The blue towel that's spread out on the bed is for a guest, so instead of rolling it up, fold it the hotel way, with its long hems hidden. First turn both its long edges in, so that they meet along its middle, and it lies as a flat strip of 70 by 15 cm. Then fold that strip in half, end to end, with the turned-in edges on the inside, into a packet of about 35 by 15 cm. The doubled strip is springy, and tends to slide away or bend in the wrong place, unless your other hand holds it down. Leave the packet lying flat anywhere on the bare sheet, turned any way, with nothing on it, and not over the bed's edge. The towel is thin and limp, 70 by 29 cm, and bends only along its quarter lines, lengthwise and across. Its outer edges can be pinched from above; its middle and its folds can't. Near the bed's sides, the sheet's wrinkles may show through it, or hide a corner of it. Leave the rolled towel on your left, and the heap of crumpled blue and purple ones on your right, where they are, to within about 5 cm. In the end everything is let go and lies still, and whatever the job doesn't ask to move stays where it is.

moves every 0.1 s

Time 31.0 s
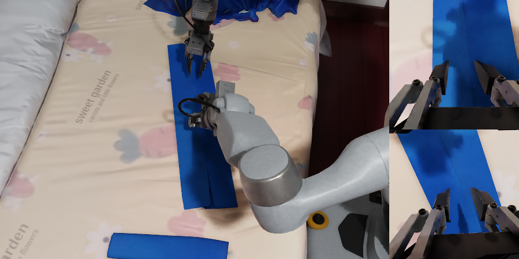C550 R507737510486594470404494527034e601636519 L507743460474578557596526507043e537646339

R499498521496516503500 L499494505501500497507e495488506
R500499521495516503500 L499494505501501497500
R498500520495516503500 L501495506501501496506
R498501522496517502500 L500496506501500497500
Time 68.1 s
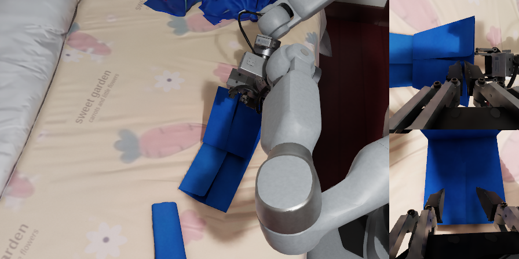C550 R543741464471570435409500541051e636640537 L537707451477582552536458583009e539637325

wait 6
R500502499
R500505499
R500506499
R500506500
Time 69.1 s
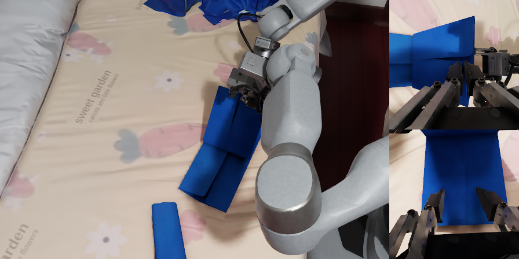C550 R543743463471570435409500541051e636640537 L537707451477582552536457583009e539637325

R500506500
R501506500
R502507500
R501507500
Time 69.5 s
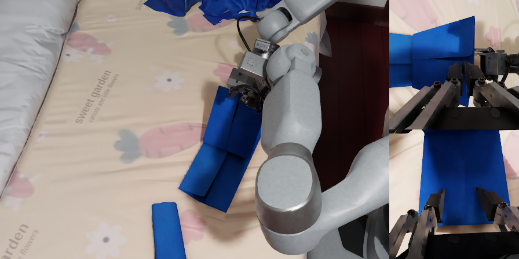C550 R543745464471570435409500541051e635642536 L537707451477582552536457583009e539637325

R501506499
R501506499
R502507500
R502508500
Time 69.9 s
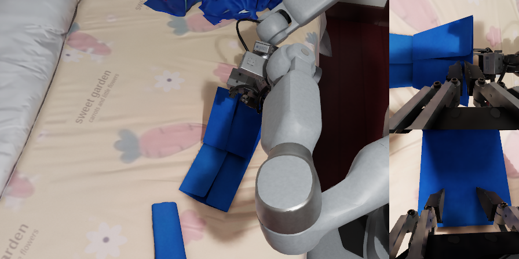C550 R543747463470570435409499541051e635643536 L537707451477582552536458583009e539637325

R500500500
R500500500
R501500500
hold
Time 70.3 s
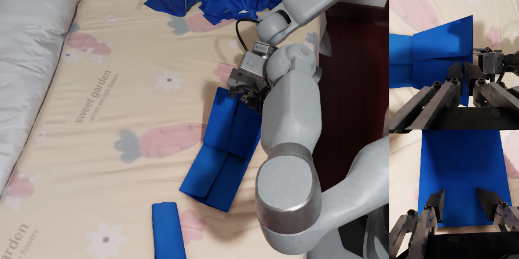C550 R542747463471570435409500541051e634643536 L537707451477582552536458583009e539637325

hold
L496495491
L492491483
L487488476
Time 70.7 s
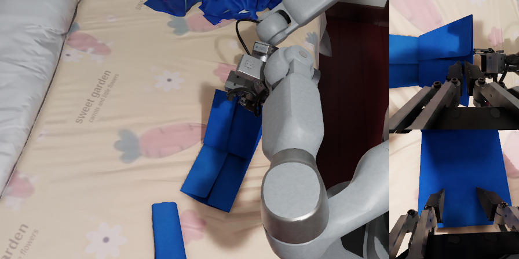C550 R542747463471570435409500541051e634643536 L535705446477582552536457583009e541635320

L485489473
L483492470
L483494469e520499469
L483498469e521501470
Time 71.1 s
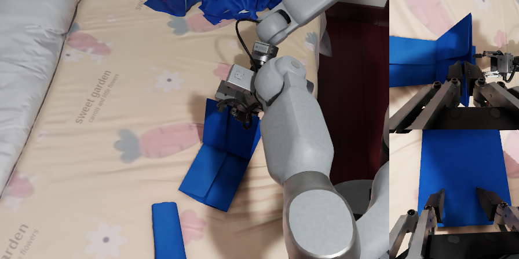C550 R542747463471570435409500541051e634643536 L529702436477582552536457583009e547633309

L484502469
L484506468
L484508468
L485513468
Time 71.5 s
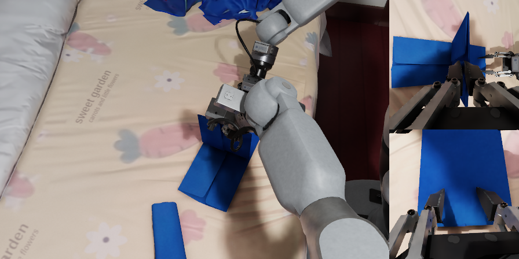C550 R542747463471570435409500541051e634642536 L523704422477582553537457582009e556631297

L485516469
L485520469e519503483
L485522470e518504486
L486524472
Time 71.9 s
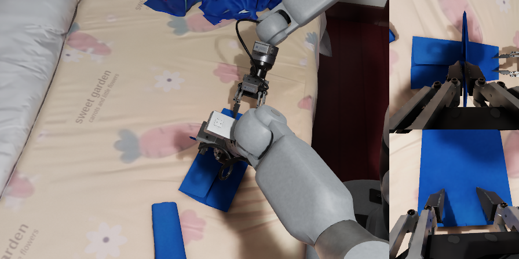C550 R542747463471570435409500541051e634642536 L518712411477582553537457582009e563632290

L487526474
L488529475
L489531476
L490533478
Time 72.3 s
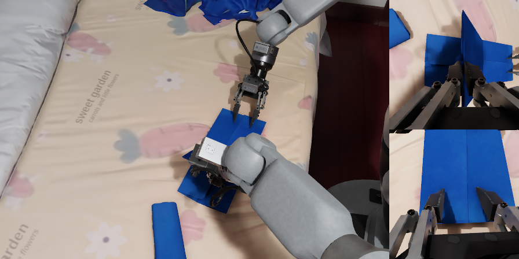C550 R543747463471570435409500541051e634642536 L514721404477581554537456582009e566632288

L492535480
L495524486
L496522489
L497523491
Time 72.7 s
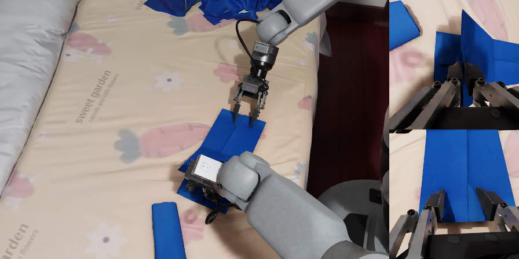C550 R543747463471570435409500541051e634643536 L512731400476581554536456582008e566634288

L498525489
L500519491
L501517493
L501517494
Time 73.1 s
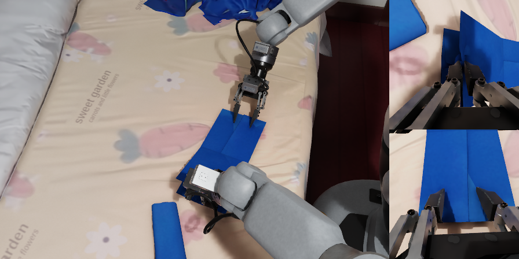C550 R543747463471570435409500541051e634643536 L511736399476581553536456582009e566635289

L502516495
L503514495
L503513496
L503513496
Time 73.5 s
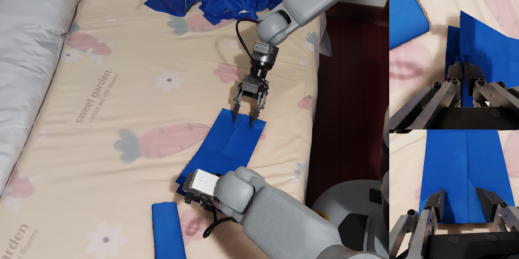C550 R543747463471570435409500541051e634643536 L510739398476581553536456583008e565636289

L503513496
L503512495
L503509496
L503507496
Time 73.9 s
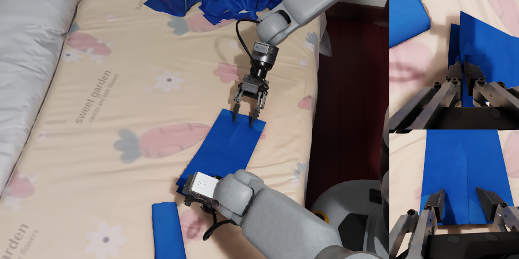C550 R543747463471570435409500541051e634643536 L510741398476581553536456583008e565637290

L503506496
L503506496
L503506496
L503506496
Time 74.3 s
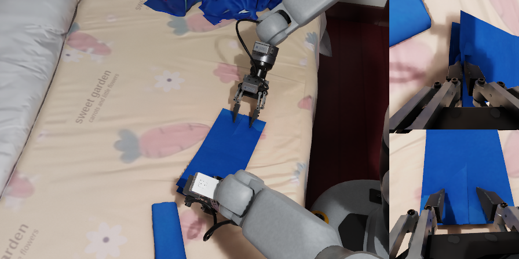C550 R543747463471570435409500541051e634643536 L511742398476581553536457583008e565637290

L502504497
L501502498
hold
hold
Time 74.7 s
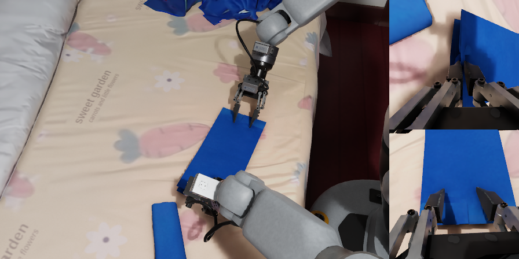C550 R543747463471570435409500541051e634643536 L511742397476582553536457583008e565637290

hold
hold
L500500500500500500516
L500499500500500500516
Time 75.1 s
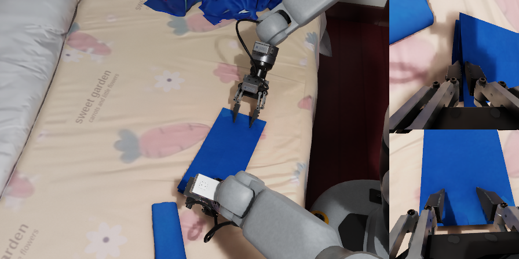C550 R543747463471570435409500541051e634643536 L511743396477582552536458583015e565637290

L498496498500500500523
L495492495501500501514
L492484489501500501508
L489476486
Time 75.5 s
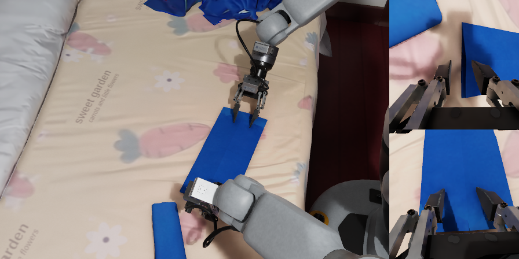C550 R543747463471570435409500541051e634643536 L511742393477583551536458583033e567636288

R501489503 L487474485499508504511
R503478507 L488478484497515506511
R503470514 L486482482497515506518
R506469518 L485484482497514506512
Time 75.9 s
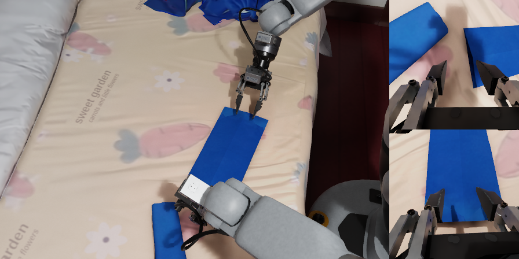C550 R545739468471570435409500541051e639638538 L507734385482584552555465576050e570631285

R504478514 L488489488498508504507
R505480515e518494505 L489490489499507504512
R509478519e522493505 L491490487498511505511
R508478524 L489491485497510505508
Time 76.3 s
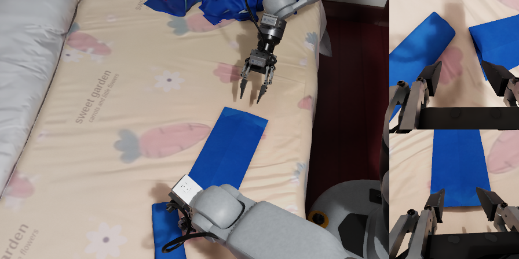C550 R548731474471570435409500541051e646635540 L504731380484585551566471569063e571629284

R509479523 L489492486498510504512
R509477525 L489492485498511504511
R509479525 L488493484497510504507
R509480525 L489493485497510504512
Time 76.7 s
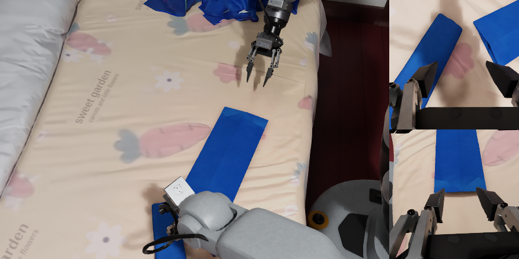C550 R553724484471571435409500541051e653630542 L500730374488586549578478558075e571628284

R510479526 L489494485498511505511
R509481527 L489494486498510505508
R503489516 L488496482497512505513
R499496506e505503500 L486496479497515506511e495493503
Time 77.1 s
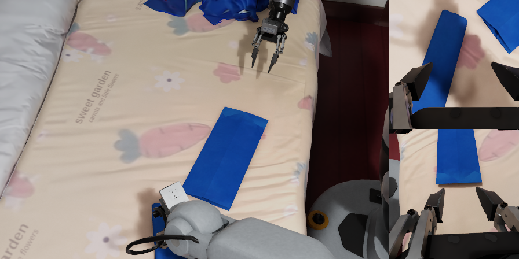C550 R557718493471571435409500541051e659627542 L497729367491588547589486544089e570627284

R498498500e502504499 L489497487498508504507
L490499489498507503500
L492501490498511504500
L490501488498510504500
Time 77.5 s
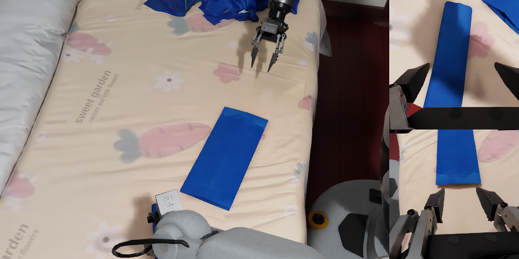C550 R556717493471570435409500541051e660628542 L493730360493589544596493529096e569625285

L493499493499505502500
L495500497500504502500
L496503498499506503500
L497504498499506502500
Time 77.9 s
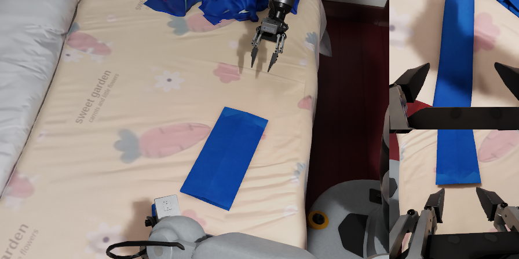C550 R556717493471570435409500541051e660628542 L492732357494590543598497521096e568625286

L498502500500505501500
L497502498499504502500
L498503498499504502500
L498503499500504501500
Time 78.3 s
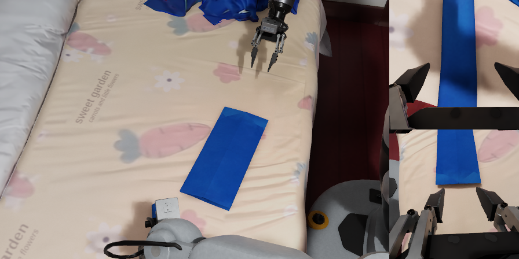C550 R556717493471570435409500541051e660628542 L491733356494590542599499516096e567626286

L499502500500503501500
hold
L500499502
L500499502
L500499502
L500499502
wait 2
L500511501
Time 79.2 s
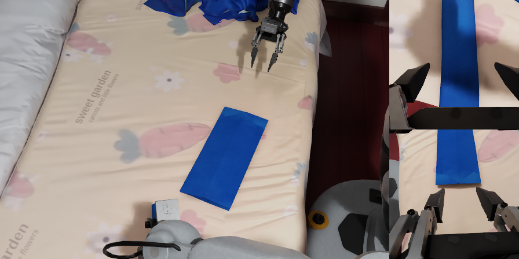C550 R556717493471570435409500541051e660628542 L490734356494590542599500513096e566626287

L500521501
L501522498
L500517497
L499514498
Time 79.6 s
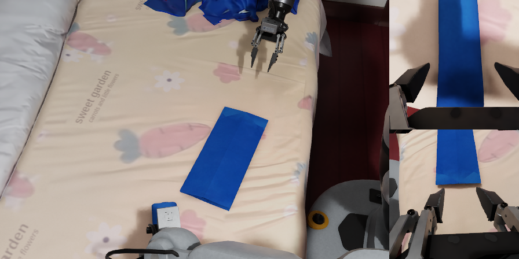C550 R556717493471570435409500541051e660628542 L491741357494590542599500513096e564628289

L500513499
L499511498
L499507498
L499506498
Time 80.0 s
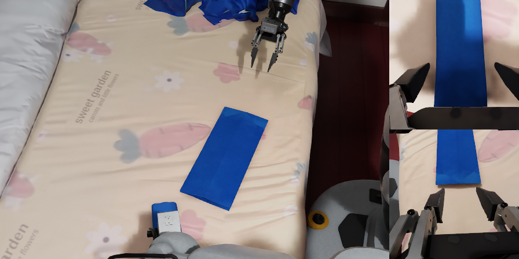C550 R556717493471570435409500541051e660628542 L491745356494590542599500513096e563629290

L499506499
L500507499
L500507499
L500506499
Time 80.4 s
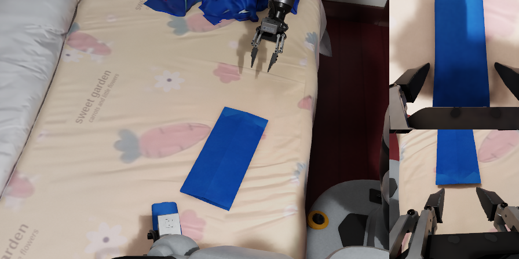C550 R556717493471570435409500541051e660628542 L491748357494590542599500513096e562630291

L499504499500500500494
L499501499500500500494
L499501499500499500488
L500500499500499500488
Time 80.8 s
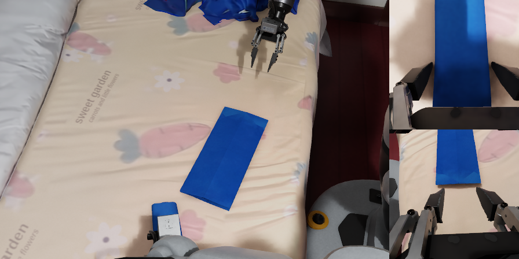C550 R556717493471570435409500541051e660628542 L490748357494590543599500513088e562631291

L500500499500500500488
L500500499500500500488
L500500499500500500488
L500500499500500500488
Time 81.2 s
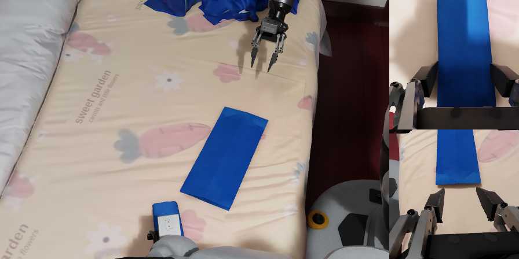C550 R556717493471570435409500541051e660628542 L490748357494590543599500513069e562631291

L500500499500500500488
L500500499500500500488
L500500499500500500490
L500500500499500500492
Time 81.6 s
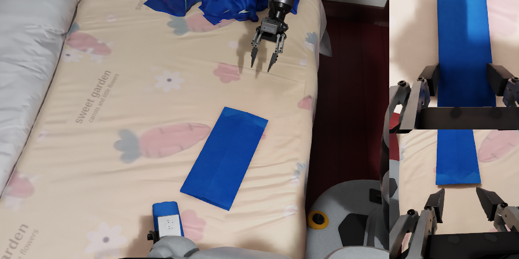C550 R556717493471570435409500541051e660628542 L490748356494590543599500513062e562631291

L500501500499500500493
L500501500500500500494
L500501500500500500494
L500501500500500500504
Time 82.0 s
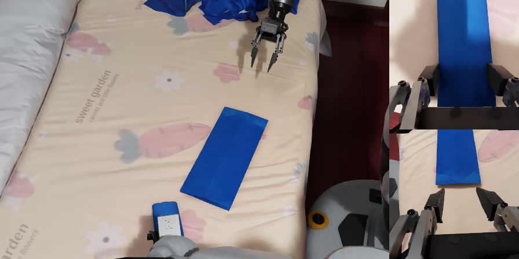C550 R556717493471570435409500541051e660628542 L490748356494590542599500513061e562630291

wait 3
L500496500
L500492500
L500492501500492500500
L498492503500485500500
L500493506501483500500
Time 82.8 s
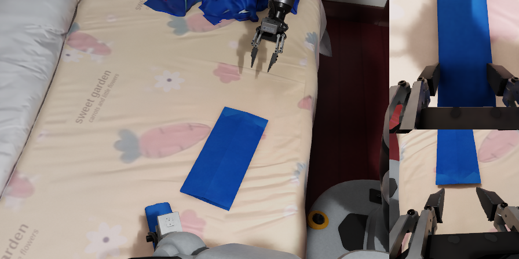C550 R556717493471570435409500541051e660628542 L490747356488591540596500528061e564630289

L501496507501483500500
L501497505501483500500
L501497506501484500500
L501497506501484500500
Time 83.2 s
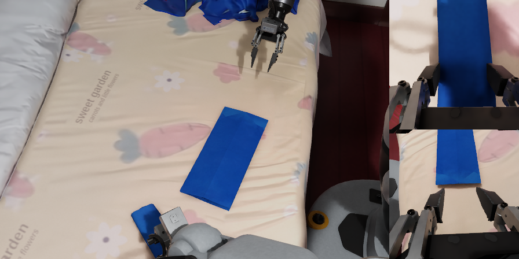C550 R556717493471570435409500541051e660628542 L490747356479591536587500550061e567630287

L501497506501483500500
L501497505501483500500
L501496505501483501500
L500496506501483501500
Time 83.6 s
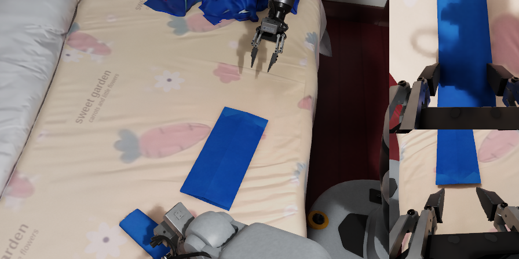C550 R556717493471570435409500541051e660628542 L490747357470591530570500571061e569630285

L501497506501483500500
L500497506501483500500
L500497507501484500500
L499497508501484500500
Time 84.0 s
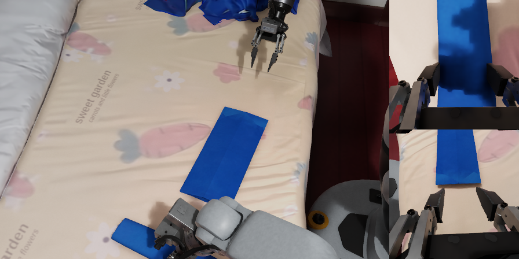C550 R556717493471570435409500541051e660628542 L490747357463591519546500589061e568632286

L499497507501483501500
L499496507501483501500
L500497507501484500500
L498499507501484501500
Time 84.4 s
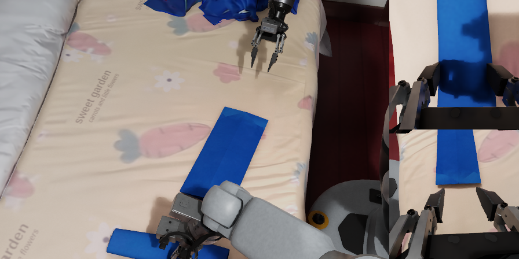C550 R556717493471570435409500541051e660628542 L490747358459591509522500598061e566635289

L498502506501483501500
L500501505501490500500
L498500504
L497501501
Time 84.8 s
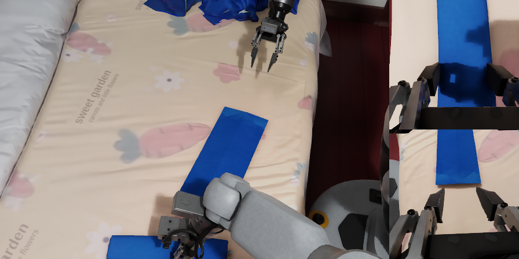C550 R556717493471570435409500541051e660628542 L491748359458591504510500599061e564637291

L498501501
L498500502
L499499502
L499499502
L499499502
L499499502
hold
L500500501500500500534
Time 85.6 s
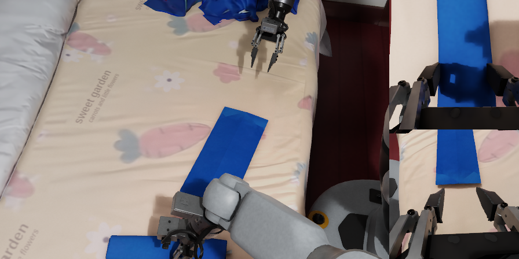C550 R556717493471570435409500541051e660628542 L490748360458591504510500599066e564638291

L500500501500500500534
L500499500500500500524
L499499499500500500507
hold
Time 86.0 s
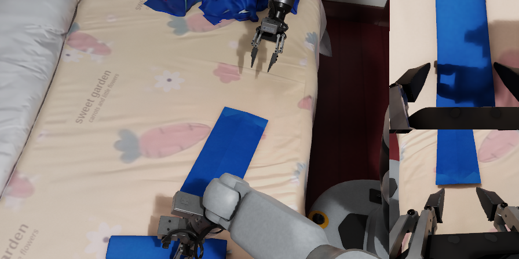C550 R556717493471570435409500541051e660628542 L490748360458591505510500599094e563638291

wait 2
L501486499
L503473498
L507462499501501502500
L513460499501503503500
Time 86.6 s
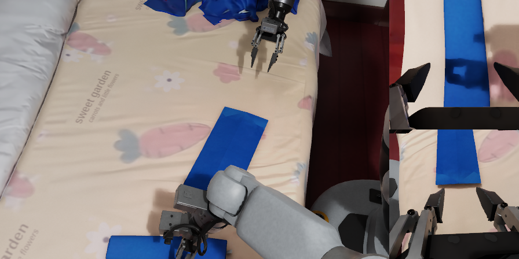C550 R556717493471570435409500541051e660628542 L492740358457590504510500600094e567634288

L521460497502507507500
L525460497503511511500
L532465495503512511500
L537468495503512511500
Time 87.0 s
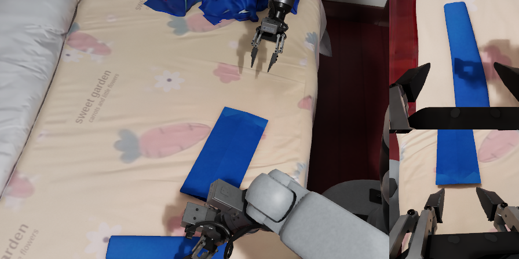C550 R556717493471570435409500541051e660628542 L501721354444582515524499597094e585622276

L540472493503511511500
L541474493503511511500
L527487498502507505500
L512499502e505488500
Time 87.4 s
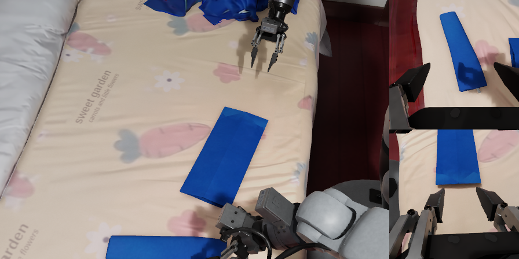C550 R556717493471570435409500541051e660628542 L512713350437574524535500594094e603611271

L502500503e495494501
L502501502
L502501502
L501501502
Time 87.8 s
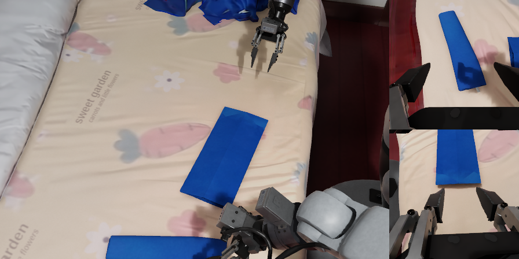C550 R556717493471570435409500541051e660628542 L513713351437574524536500593094e602610271

hold
hold
hold
hold
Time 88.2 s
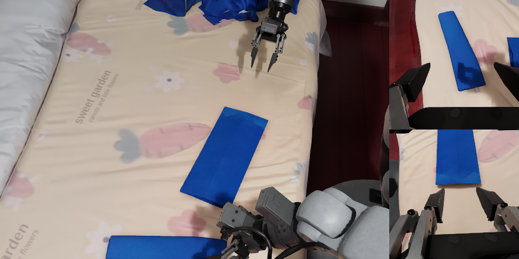C550 R556717493471570435409500541051e660628542 L513713351437574524536500593094e602610271

hold
hold
hold
hold
